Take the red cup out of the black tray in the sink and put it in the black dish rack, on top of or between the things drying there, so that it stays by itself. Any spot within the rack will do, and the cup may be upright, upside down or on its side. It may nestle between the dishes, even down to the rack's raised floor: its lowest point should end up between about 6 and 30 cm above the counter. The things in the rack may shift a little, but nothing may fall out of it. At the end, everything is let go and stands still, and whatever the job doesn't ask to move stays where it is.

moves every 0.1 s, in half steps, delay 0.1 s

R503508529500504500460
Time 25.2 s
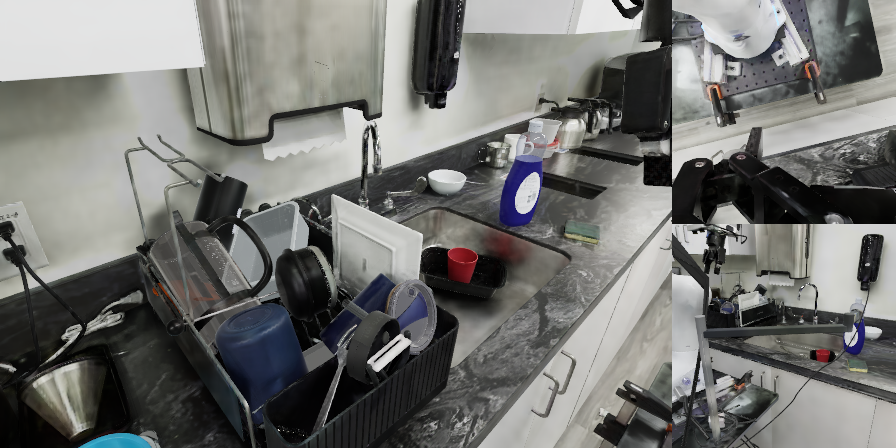C528 R575534327516596476410504457088e652474263

R506516556503508501460
R507526586504514500460
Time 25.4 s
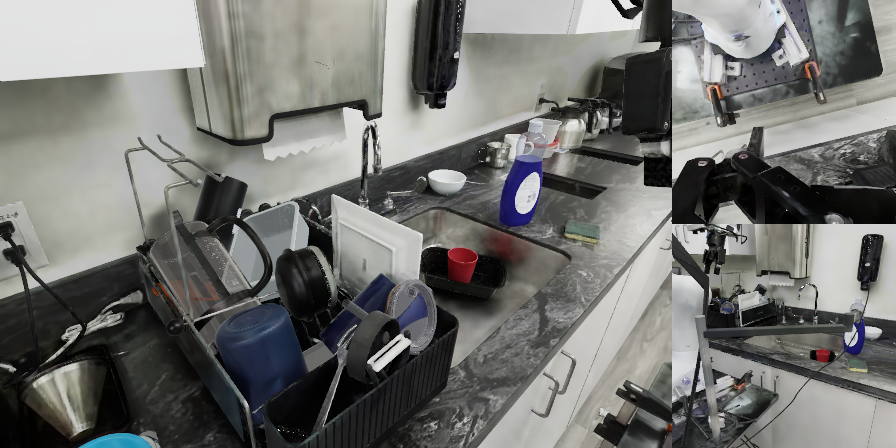C528 R575535328515596476409504458076e651473264

R508532600505518502470
R508534605504518500480
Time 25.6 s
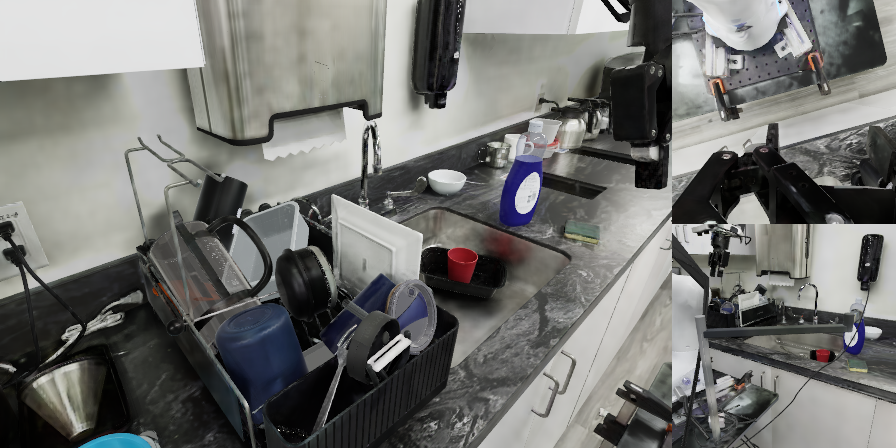C528 R575537335514596477408504462057e649472265

R511534606505520502489
R511532606505520502500
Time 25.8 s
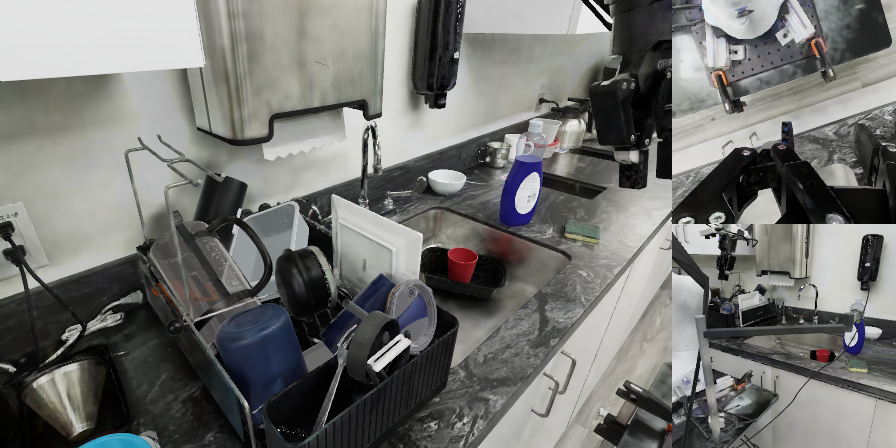C528 R576540342512597477406504467046e646470267

R511530606505522502500
R508520579504516500500
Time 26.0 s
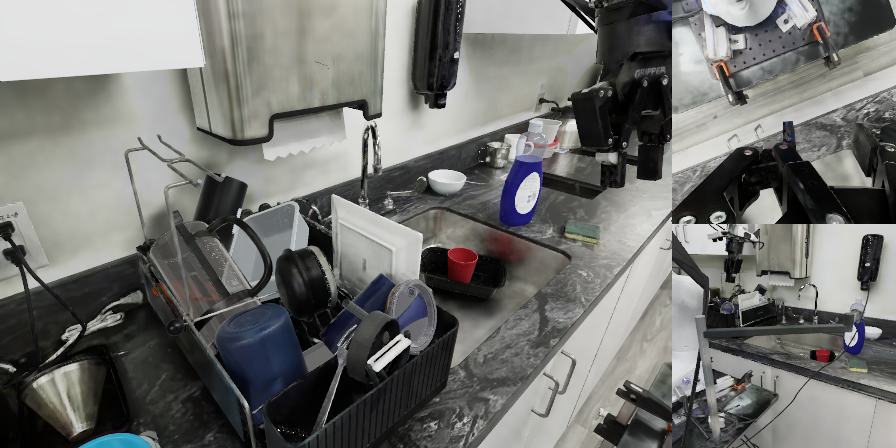C528 R577542349510597478404504472046e644468270

R506520579506518500500
R504520585507520501500
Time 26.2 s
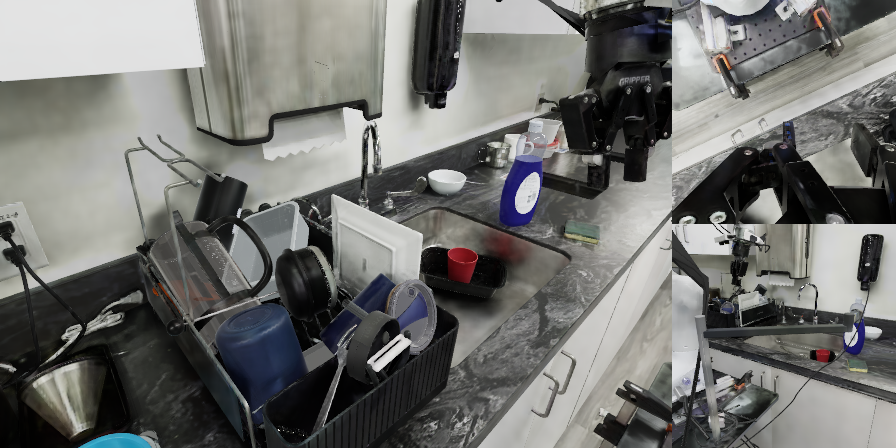C528 R578545354509597478403504476046e641467272

R505522597509524501500
R504514578506520500500
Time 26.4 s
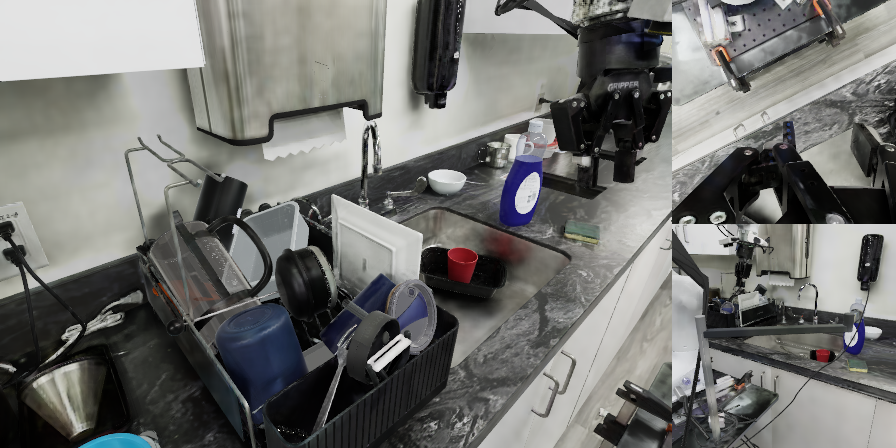C528 R578547359507598479402503481046e639466274

R505518582506524500500
R504520589508526499500
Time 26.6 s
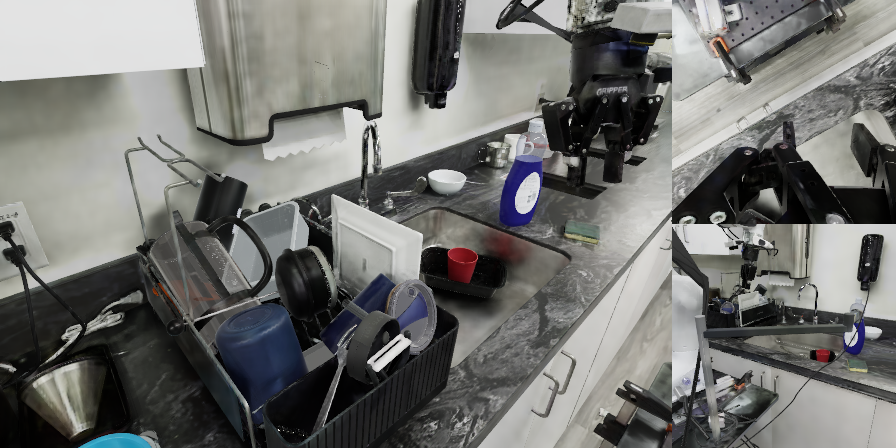C528 R578549364506598480401503485046e637465277

R506524599509530501500
R506518579506524500500
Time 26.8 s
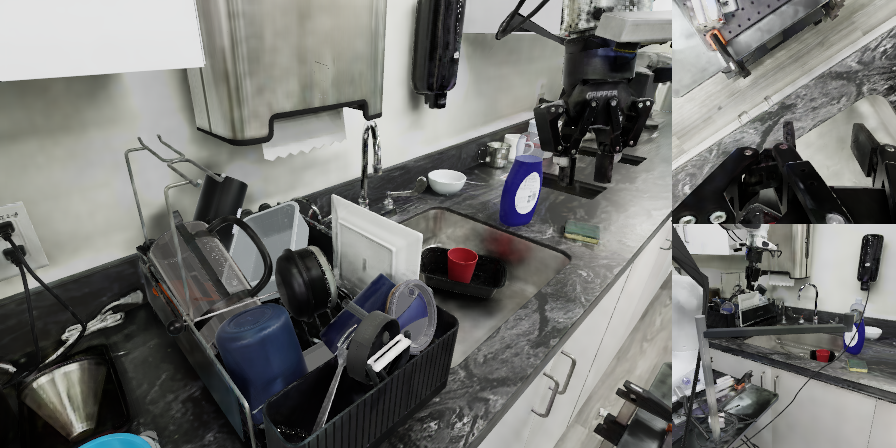C528 R579551370504598482400502492046e635464279

R508522583506526500500
R506524588508528499500
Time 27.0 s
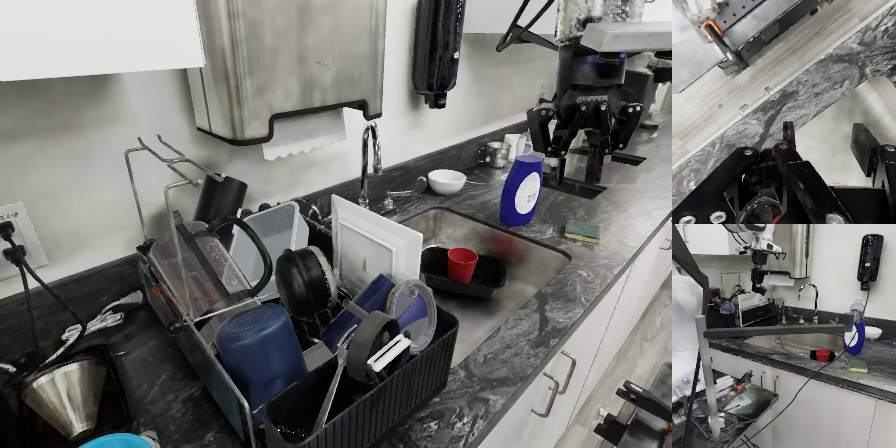C528 R579553375502598482400502498046e633463282

R508528598508532499500
R506522579506524500500
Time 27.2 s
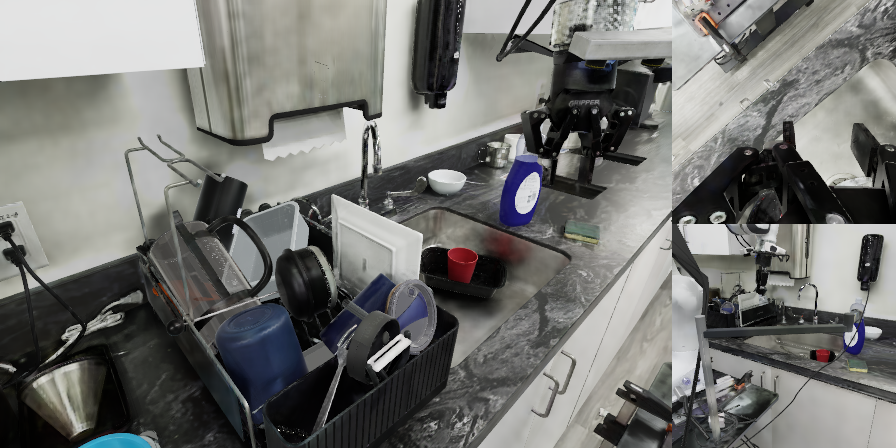C528 R579555380501599484400501505046e632462286

R508526583506526500500
R506528588508528499500
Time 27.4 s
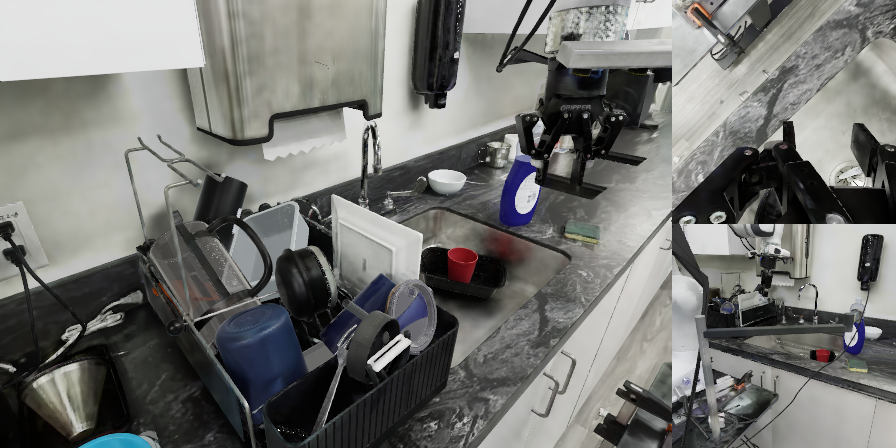C528 R580558385499599485401501510046e630461289

R507532597511532500500
R506524578506524500500
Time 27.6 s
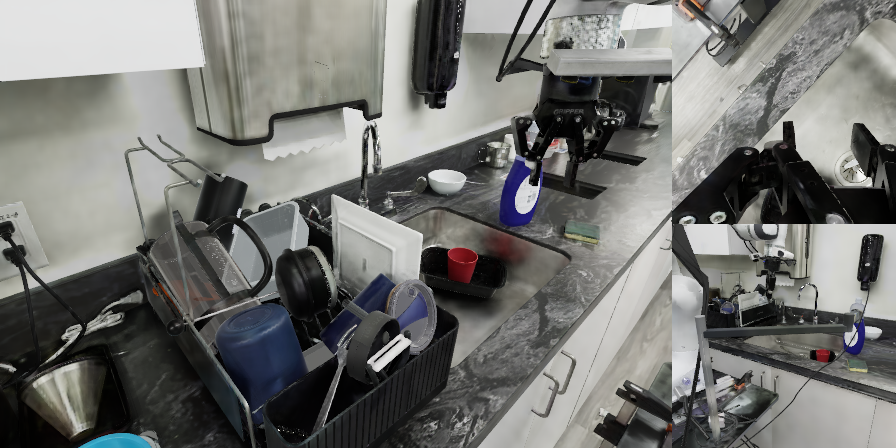C528 R580560391498599487401500517046e628461293

R506528579506526500500
R507530586506528500500
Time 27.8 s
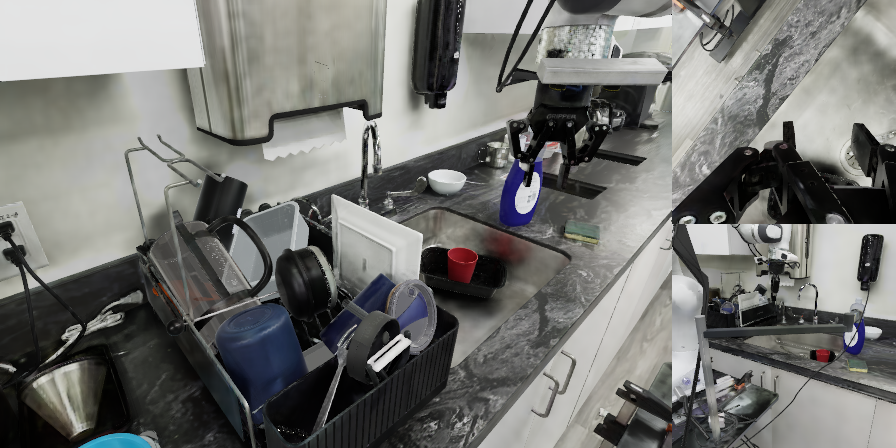C528 R581563395497599488403500522046e627461296

R507536597509532501500
R506528578506526500500
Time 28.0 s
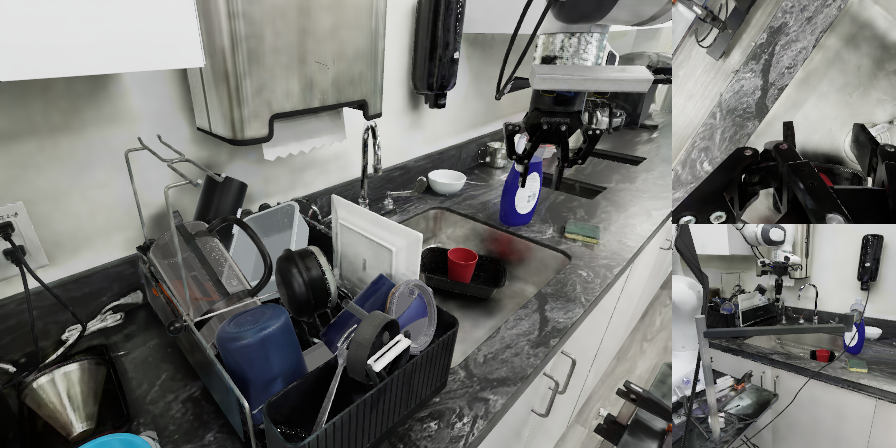C528 R582565401496600491404499529046e625461300

R505534580507526501500
R504536583507528501500
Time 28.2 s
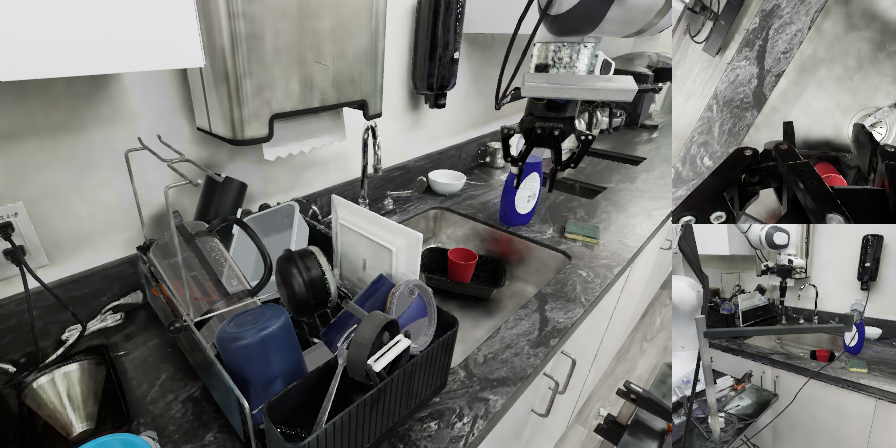C528 R582568406496600492406499534046e623461304

R504542594508532503500
R502532575505526502500
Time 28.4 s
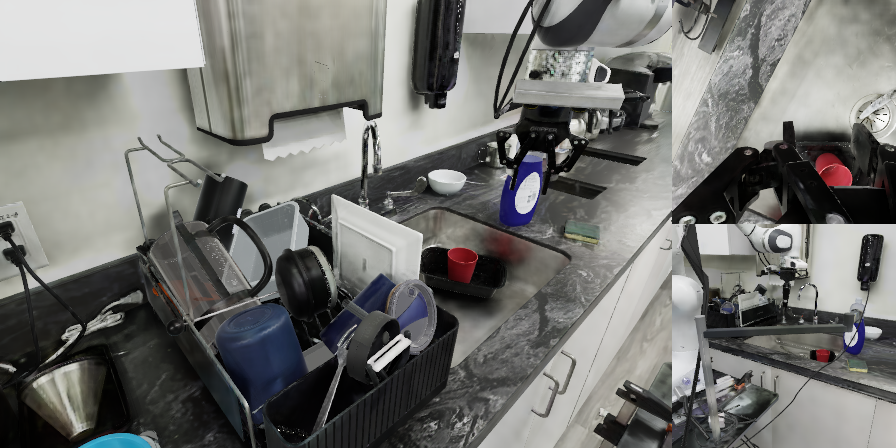C528 R583571411495600495409498540046e622461308

R503536576505526502500
R500540580506526504500
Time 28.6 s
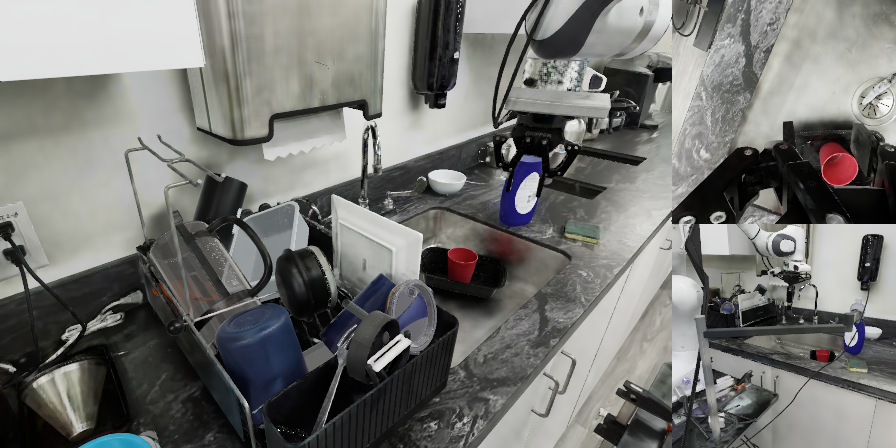C528 R584574415495600496411497545046e621462312

R499546589509530505500
R499536572506524504500
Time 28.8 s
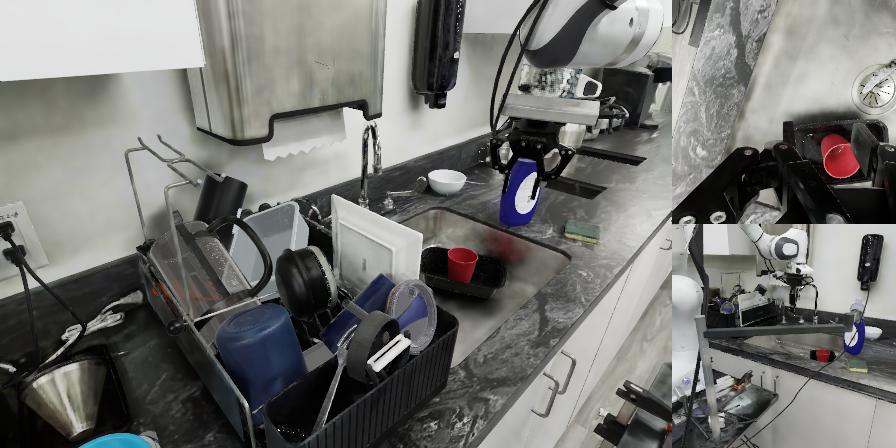C528 R584577420494600499414496551046e619463316

R502542573506524504500
R501546577506526504500
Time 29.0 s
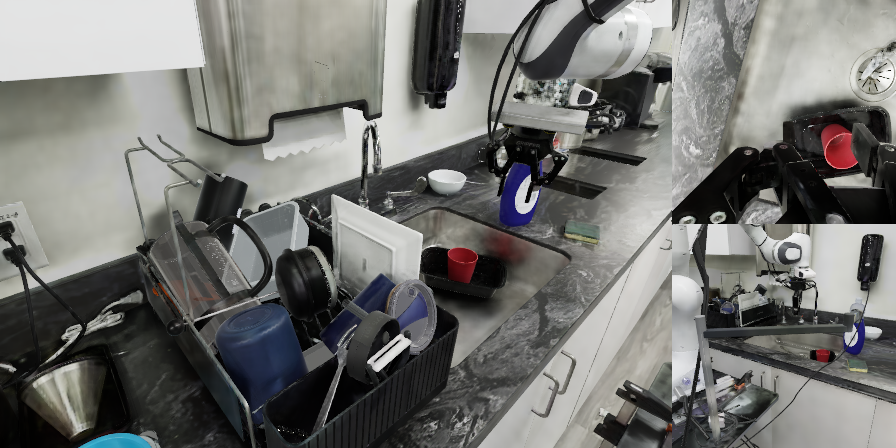C528 R584581424494600500416495555046e618464320

R501554586506528504500
R500542569503522503500
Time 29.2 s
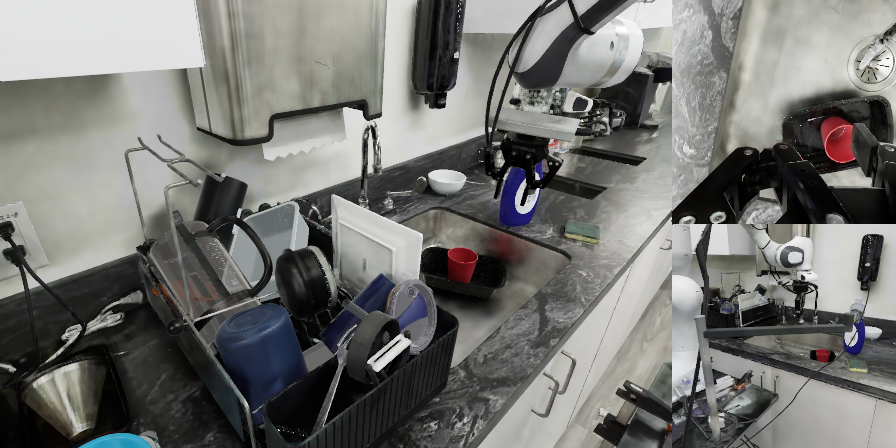C528 R585585429493600502420493560046e617465324

R501548571503520503500
R500554574506522504500
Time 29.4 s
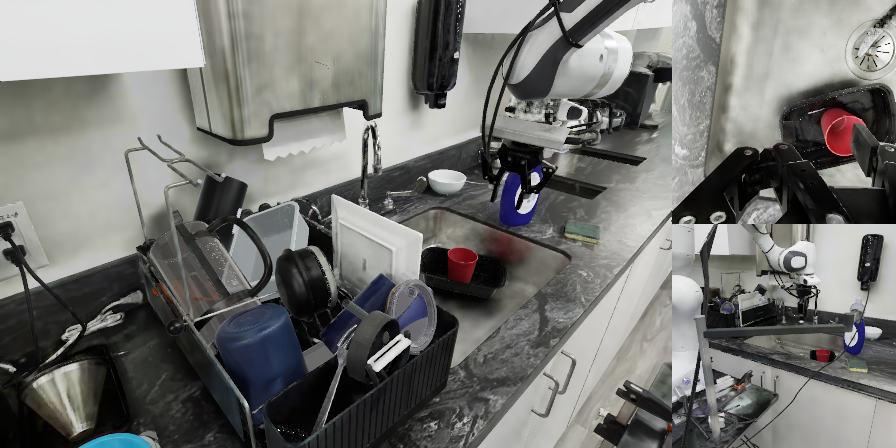C528 R585589433493600503422493563046e615467329

R501560582506524504500
R501548566506520504500
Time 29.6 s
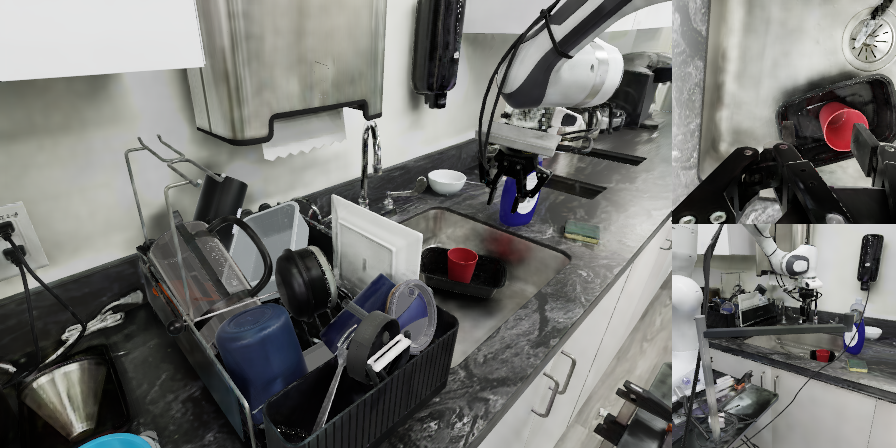C528 R585593437493600505426492566046e614469333

R501554566505518502500
R499560567506518504500
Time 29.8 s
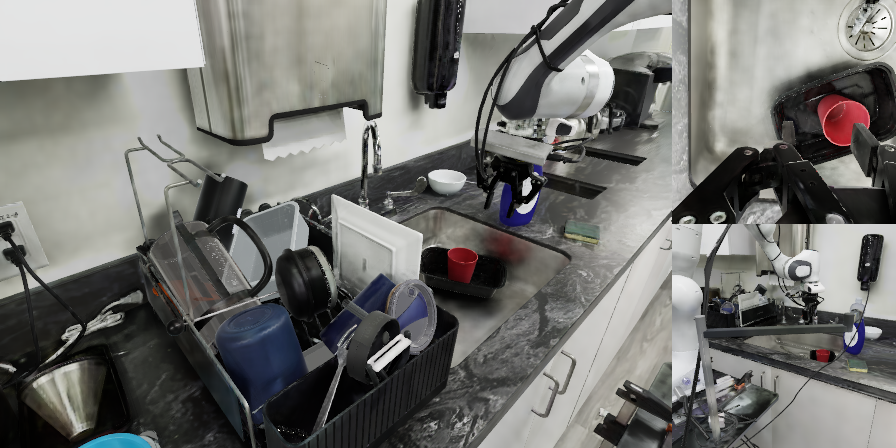C528 R586597441493600506428491569046e613471337

R499568572506520504500
R500554558503516503500
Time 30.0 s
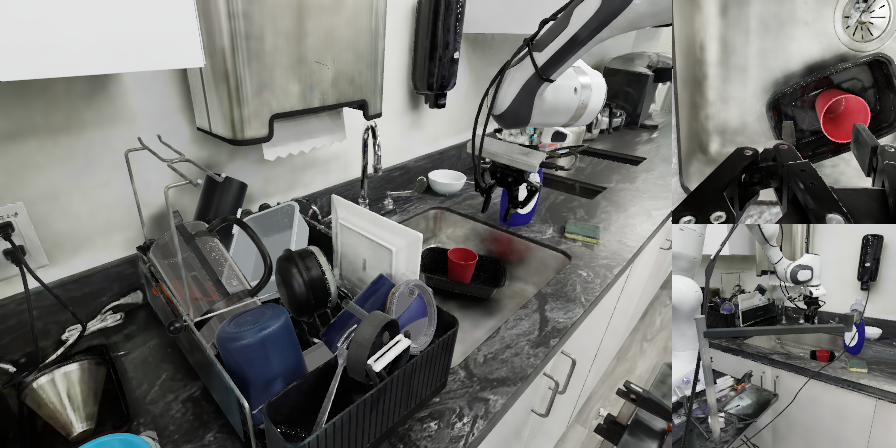C528 R586601444493599507431490571046e611474341

R502560558503512503500
R500558554503508503500
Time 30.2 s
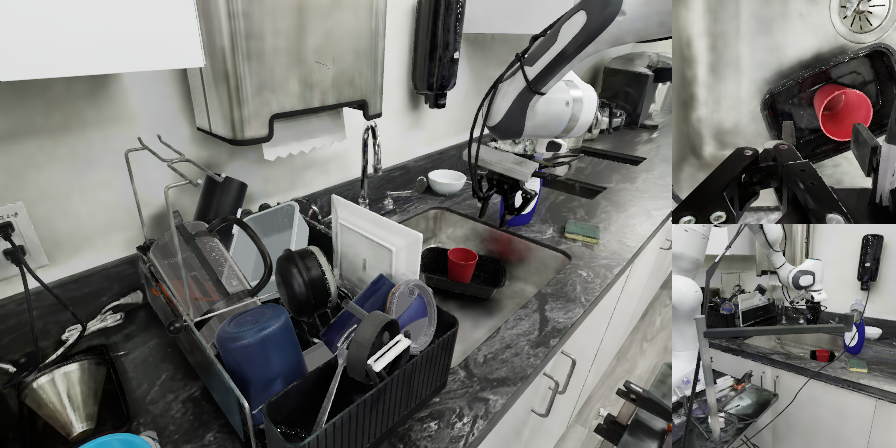C528 R586606447493599507433490573046e610477345

R500556554503506503500
R499552550503506503500
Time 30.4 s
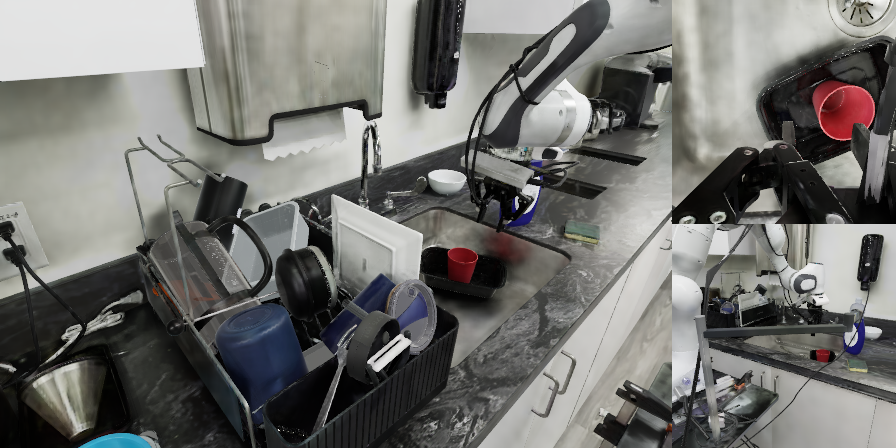C528 R587611449493599508434489574046e609479349

R497534540
R495528535
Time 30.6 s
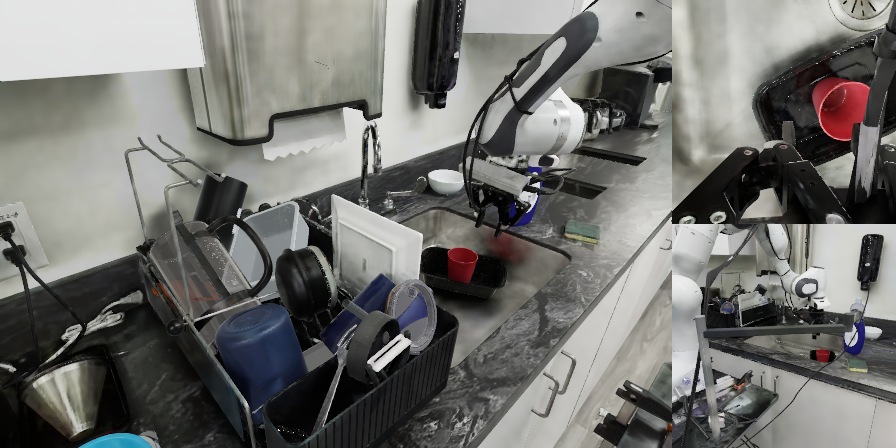C528 R587615452493599508434490575046e608482351

R495524530
R494520528
